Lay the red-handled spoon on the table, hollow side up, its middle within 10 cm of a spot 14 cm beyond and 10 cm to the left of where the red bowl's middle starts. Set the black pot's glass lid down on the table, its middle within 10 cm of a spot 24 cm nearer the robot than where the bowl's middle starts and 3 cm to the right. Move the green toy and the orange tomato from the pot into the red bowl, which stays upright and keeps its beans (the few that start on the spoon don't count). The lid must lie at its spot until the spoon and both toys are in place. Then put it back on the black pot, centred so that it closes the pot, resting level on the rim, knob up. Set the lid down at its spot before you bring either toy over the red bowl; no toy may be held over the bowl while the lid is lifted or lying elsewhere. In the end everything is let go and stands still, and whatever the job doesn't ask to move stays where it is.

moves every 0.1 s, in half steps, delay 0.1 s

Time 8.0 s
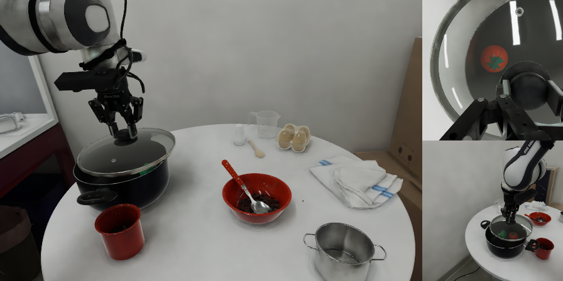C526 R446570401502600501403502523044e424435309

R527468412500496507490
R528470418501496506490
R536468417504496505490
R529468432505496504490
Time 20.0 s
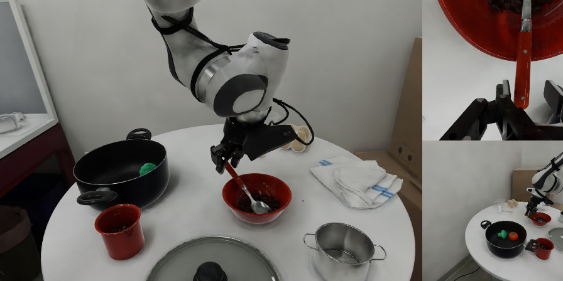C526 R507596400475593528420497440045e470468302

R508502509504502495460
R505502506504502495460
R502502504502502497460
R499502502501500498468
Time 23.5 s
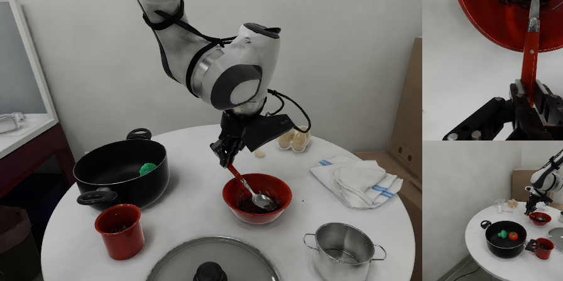C526 R506592402481595524425502434016e467465303

R493472555475462463490
R499506564475462463490
R504530571475462463490
R508552579475460466490
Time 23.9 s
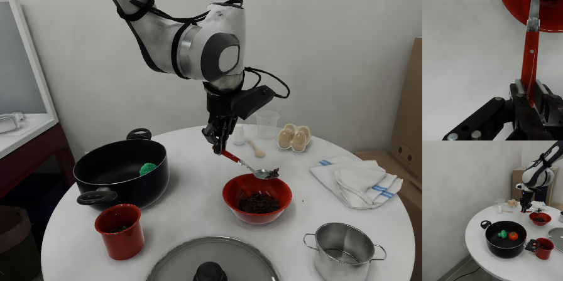C526 R503587408493599510441504420016e459463312

R510570588477460465490
R512582590478460466490
R513588585478462466490
R515570569485472473490
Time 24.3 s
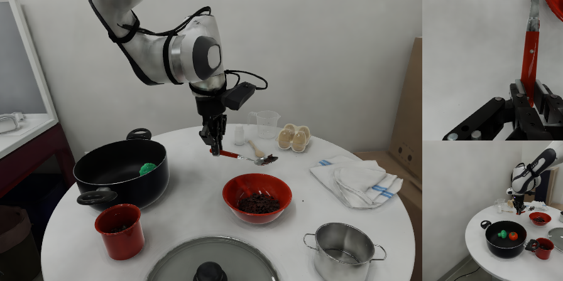C526 R501594416508600498458502409016e453471322

R516564558491482483490
R518556546494488488490
R520552540497492490490
R515548537499492492490
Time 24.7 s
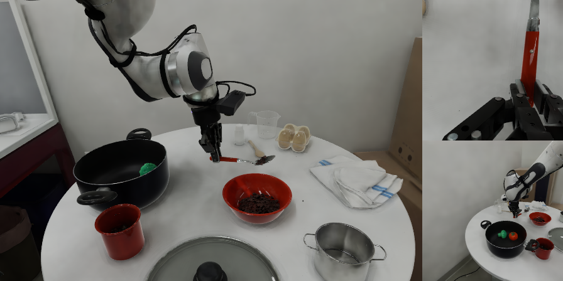C526 R502602421516598494466500406016e449482329

R509542534498492493490
R506536532498492493490
R504532528499492494490
R503530525499492494490
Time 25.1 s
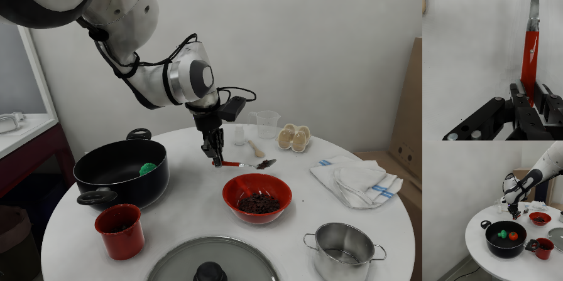C526 R503607423517598493466500406016e449487330

R503530522498492496490
R506532522498492496490
R503528522498492496490
R503524522499492494490
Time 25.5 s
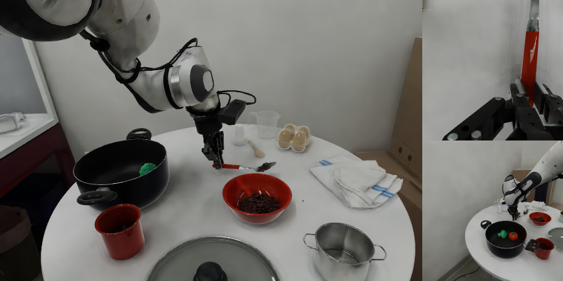C526 R503610423518598493466499406016e449490331

R501518521501492496490
R501512518501492496490
R503510520501492496490
R503510520501492496490
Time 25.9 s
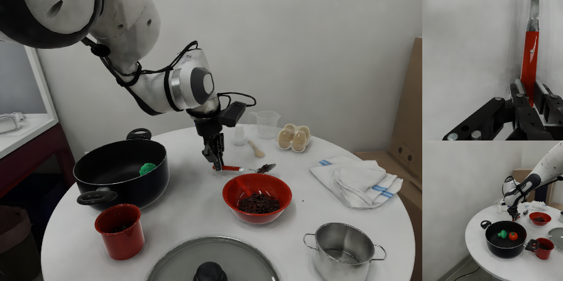C526 R503611423518598493466499406016e449492331

R503510520500494497490
R502508517
R503504510
R505500504
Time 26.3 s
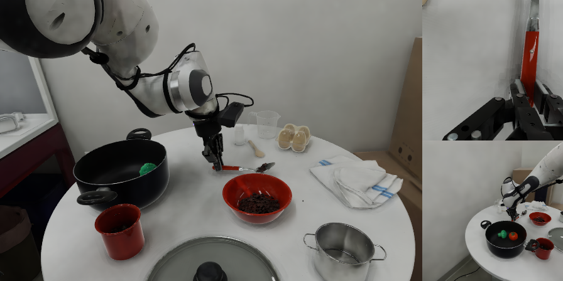C526 R503613426519598494469500405016e448495332

R504496498
R502494497
R498496496
R495498496
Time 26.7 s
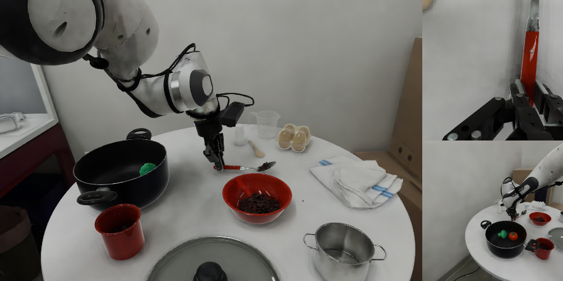C526 R504612426520598493470500405016e447496332

R495500496
R495500496
R495500496
R495500496
R495500496
R495500496
R495500496
R497498498
R496498499
R497496500
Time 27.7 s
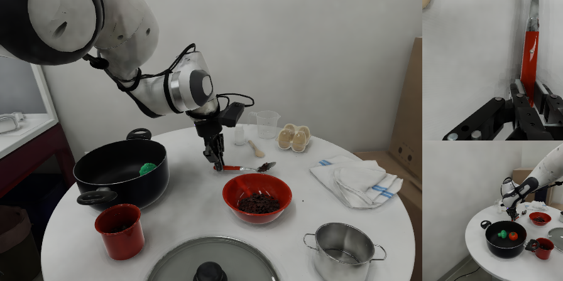C526 R503613426520598493470499405016e447496332

R497496500
R498496499
hold
hold
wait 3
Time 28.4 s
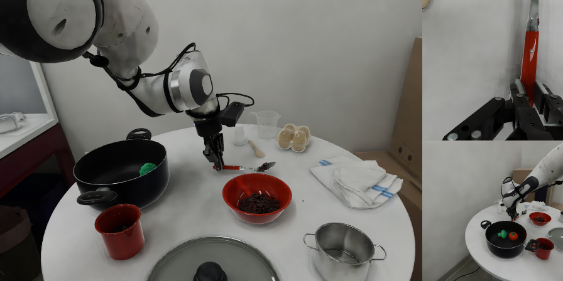C526 R503612426519598493469499405016e447496332

hold
hold
hold
hold
R500500503501500498520
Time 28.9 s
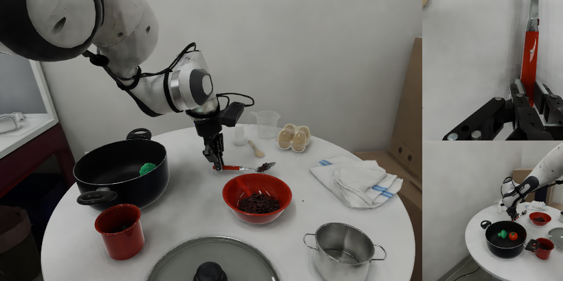C526 R503612426519598493469499405016e448495332

R500500503501500498520
R500500503501500498520
R500498503501500498512
R495474504503506500505
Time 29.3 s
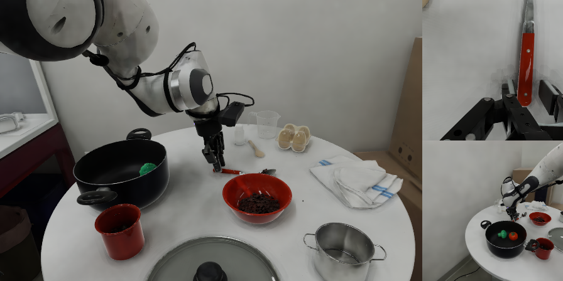C526 R503612426519598493469499405035e448495332

R488450506503510500500
R476434502507524500505
R464428498509536502500
R453430489512546501506
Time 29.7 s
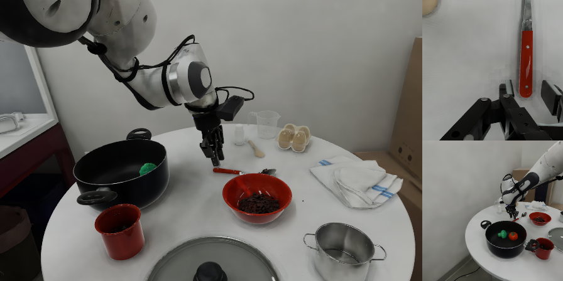C526 R502606427518598495463502407040e447490332

R448436483513550503500
R445442480513554503500
R445442476513554503500
R447444477512554501504
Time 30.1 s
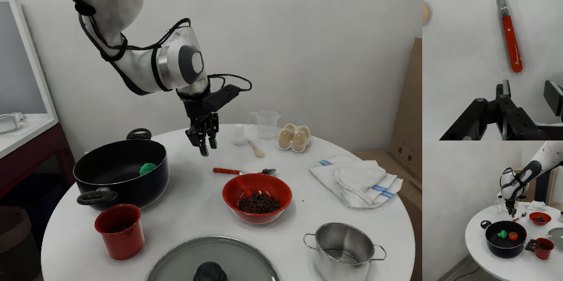C526 R495597427515599498442507419045e446478330

R450444477512554501505
R451446478513556500506
R453448479513556500500
R452454481513556500505
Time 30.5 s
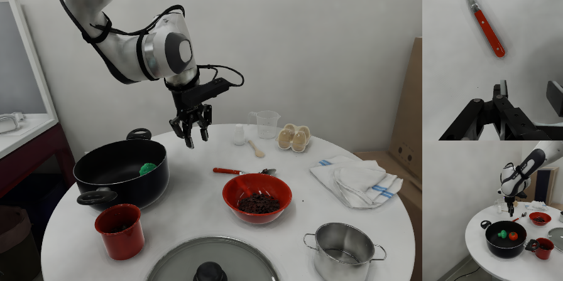C526 R487589425512599501422510438051e442467327

R449456481513554500500
R446460482513554500506
R445464483513554500500
R443466482513554500500
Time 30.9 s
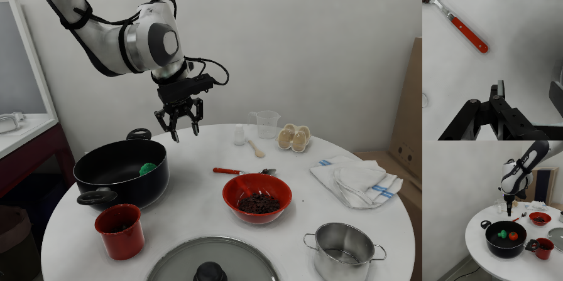C526 R479583424511599504408512462057e438458325

R441470482513554500500
R438472483516554499505
R435476483516554499505
R432480483514554501506
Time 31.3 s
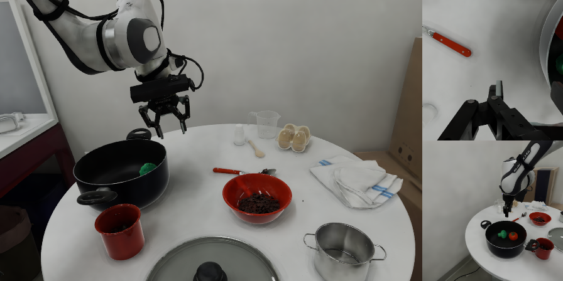C526 R470580421512599508401513489061e432451323

R429482484514554501500
R428484485514554501505
R428486485514554501500
R449490491510540500500
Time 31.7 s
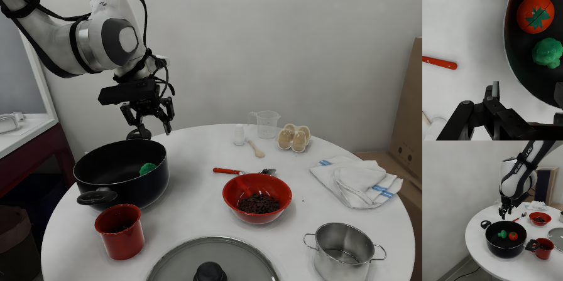C526 R459578419513598512402511517067e425446321

R455490493510536500500
R462492496511534498500
R464492498511532498500
R472494501507522498500
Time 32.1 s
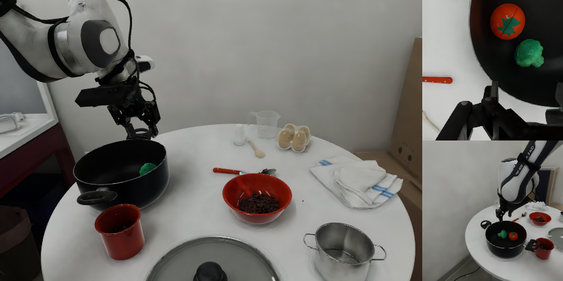C526 R452578417514598514407509536068e419443319

R473494502506520499505
R478492506506518499505
R480492507506518499500
R480494507506516499500
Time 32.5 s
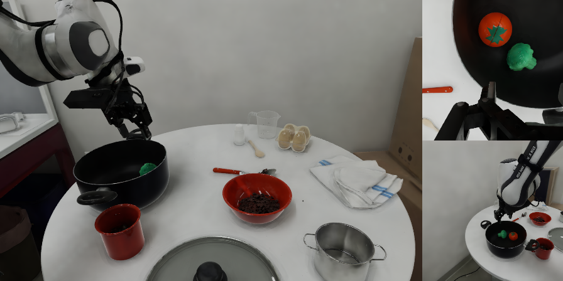C526 R448578415515598515411507546073e416442319

R478494509505514496500
R480494510505514496500
R483494509504512498500
R487494510504508498500
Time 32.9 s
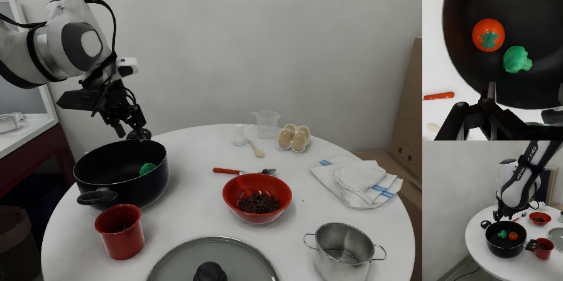C526 R445578414516597515415506552073e414441319

R494494511
R499494512
R499494514
R499494514
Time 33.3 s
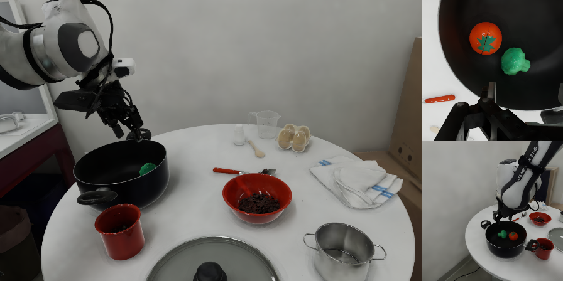C526 R444578414516597516416505555073e413441318

R497494513
R497496513
R502498511
R503500510
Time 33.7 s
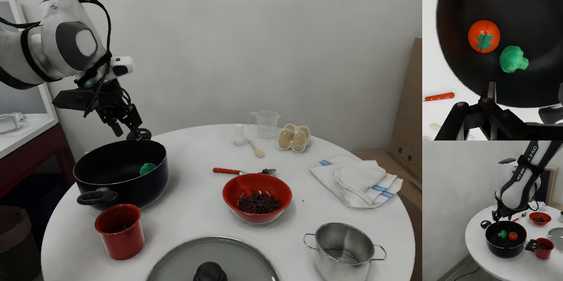C526 R443577415517597517417505555073e412441318

R505502506
R505504504
R502506501
R502506501
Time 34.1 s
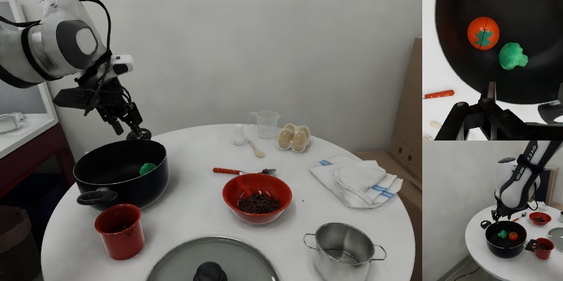C526 R444576416518597517417505555073e412441318

R502506501
R502506501
R500506500
hold
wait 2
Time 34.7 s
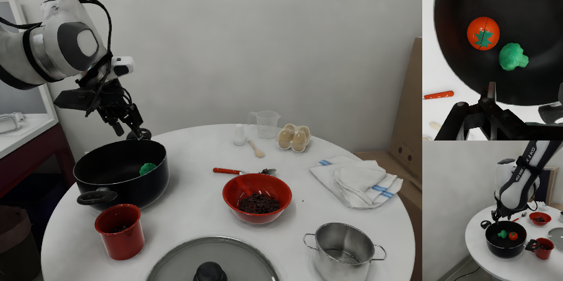C526 R444577416518597517417506555073e412441319

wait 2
R503518502
R506540505
R512568511
R517588518
R519590522
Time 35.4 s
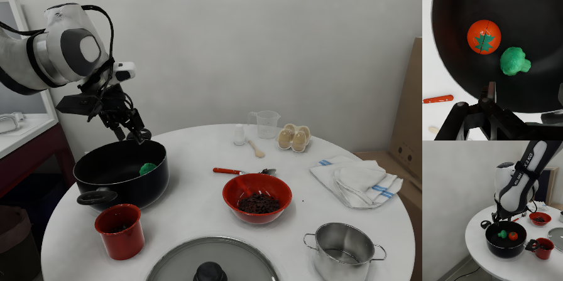C526 R444582416518597515417507555073e412444322

R518596529506500502500
R517592531508500503500
R514582531508500503500
R511560528508500503500
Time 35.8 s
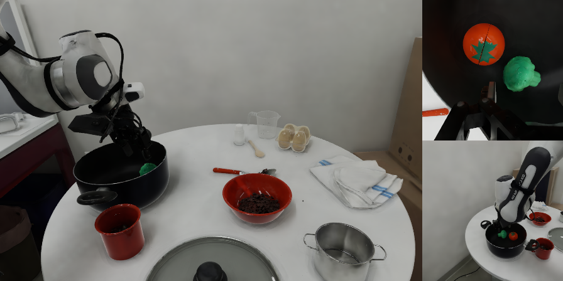C526 R447595417518597514416508554073e413453328

R509550527508500503500
R506540525508500503500
R505534524508500503500
R504530521508500503500
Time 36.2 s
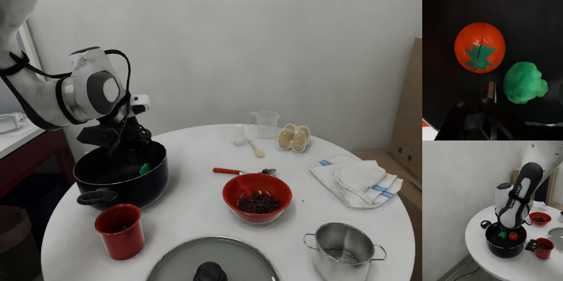C526 R448603419518597514417508555073e415459333

R504524518508500503500
R502522517508500503500
R503520515508500503500
R502520514508500503500
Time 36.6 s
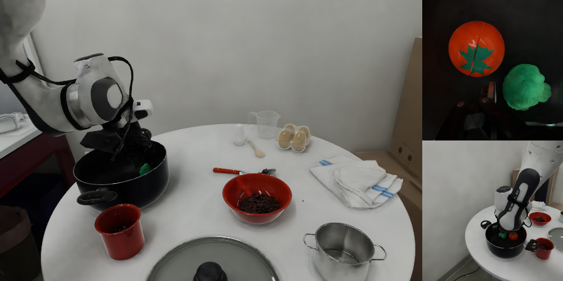C526 R449606420518597514417508555073e415463334

R502522514508498503500
R502518514508498503500
R500512513508498503500
R502506511508498503500
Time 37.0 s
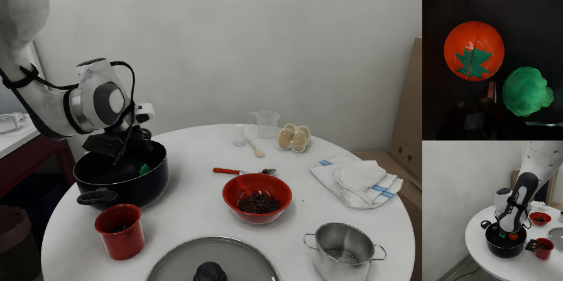C526 R449609420518597514417507555073e416465335

R502502511506498502500
R500500510506498502500
R500500510506498502460
R500502507506498502460
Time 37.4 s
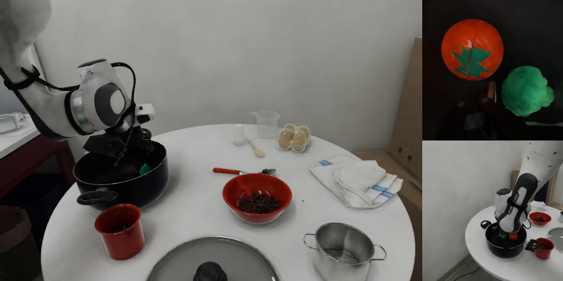C526 R449609421518597515417507555071e416465335

R500502503504498501460
R500502500502498501460
R498504496500498500460
R498504496500500500460
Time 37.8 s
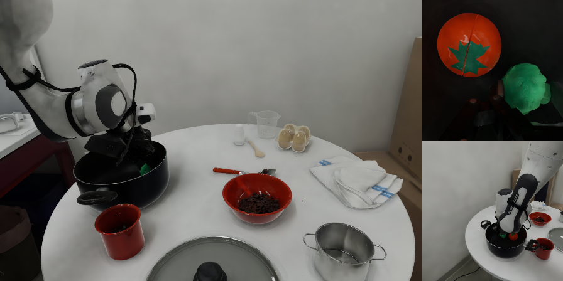C526 R450609422517597517417505555056e417466336

R498504496500500500460
R499504494
R498504493
R498504493
R498502493
R498504493
R498502493
R498502493
R498502493
R498502493
R498502493
R498502493
R498502493
R496474492
R494446491
R501400483496506502490
R508354476496510505490
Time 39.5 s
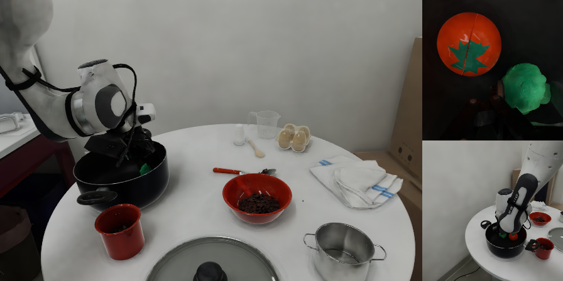C526 R450608422517597518416504555055e417464335

R525324461492516507490
R522356459491514506490
R531356446490516507490
R549372432490520510490
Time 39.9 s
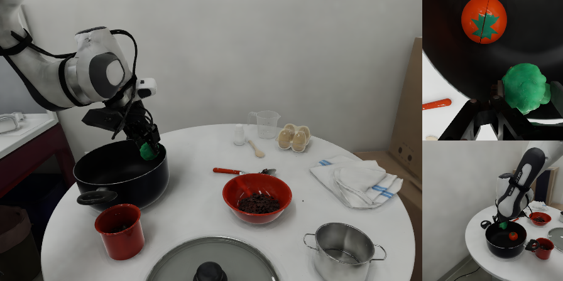C526 R453590422516597517420503560055e418453328

R571376421489524512490
R583400418490524510490
R583426418491520508490
R575450421491518508490
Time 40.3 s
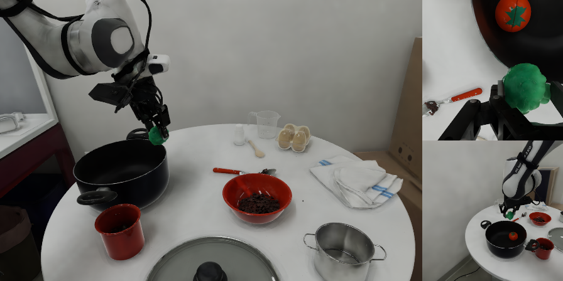C526 R465576415514598513427502568055e421444320

R549468436492514507490
R548478441494512508490
R552482442494512508490
R564484436493514510490
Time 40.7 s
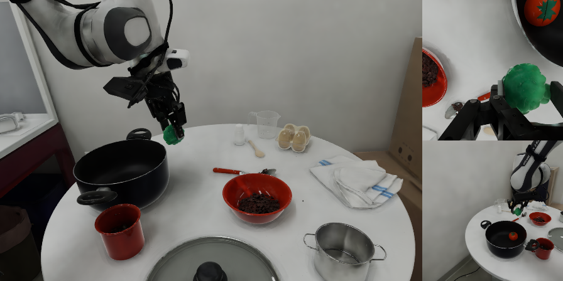C526 R476574407513599511432501573055e425441316

R554482446492512507490
R557482445492512507490
R557482448494512508490
R565482444494514508490
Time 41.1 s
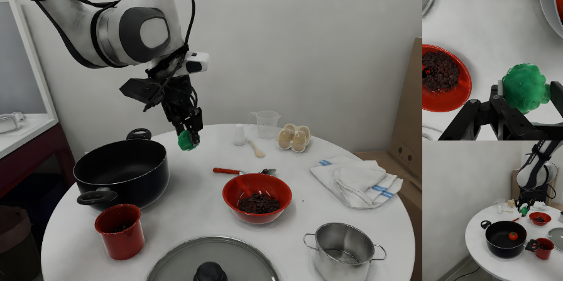C526 R486575399511599509437500577055e429441314

R555482454494512508490
R560488455494512508490
R561492456494512508490
R570498455494514508490
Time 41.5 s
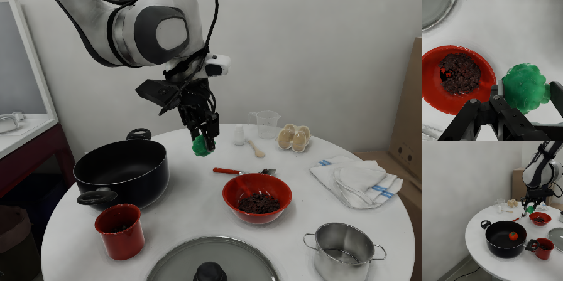C526 R495575392509599507442499581055e433441312

R561500463494512505490
R561516466492512507490
R559530469492514507490
R564542469493516510490
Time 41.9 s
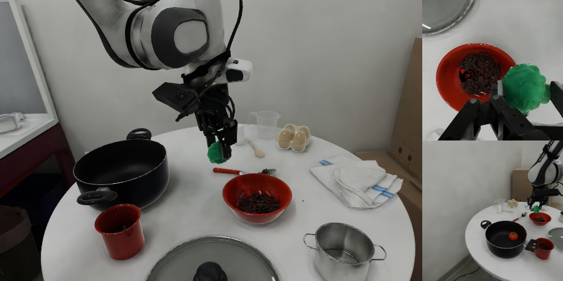C526 R504578385507600505447499585055e438443311

R555536477494514508490
R550546480494514508490
R544554486494514508490
R543566487494514508490
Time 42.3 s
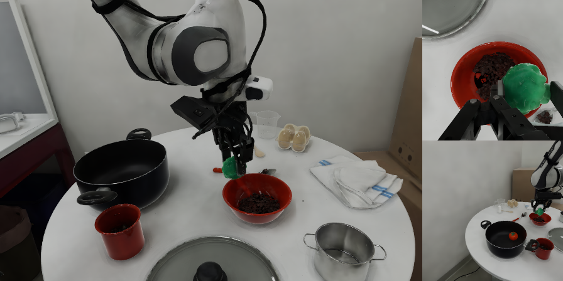C526 R512586380505600503453499588055e443448313

R536554492495512506490
R534552495495510506490
R529546502496510505490
R525540504496508505490
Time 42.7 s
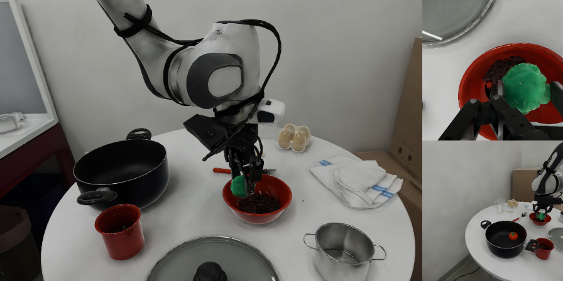C526 R516596376502600501458500591055e448455316

R524534505498508503490
R521526506498508503490
R518518509499506504490
R516512509500506503490
